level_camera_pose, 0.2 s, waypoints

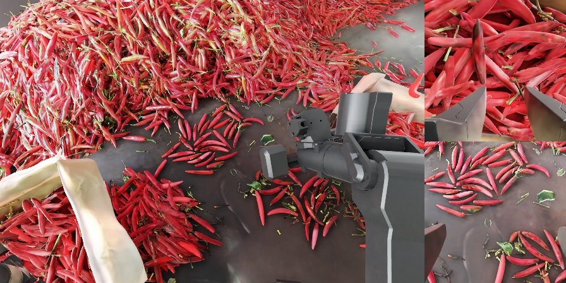R 170 388 244, -24 74 63, 95 4 31, 86. L -382 496 -20, -41 91 -4, -77 -33 55, 29. Camera 753, 0 83 56, 100 0 0
R542597311476574563595504531086 L405624245459591496423467555029

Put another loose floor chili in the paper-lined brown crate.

L412616253454588509433458562029
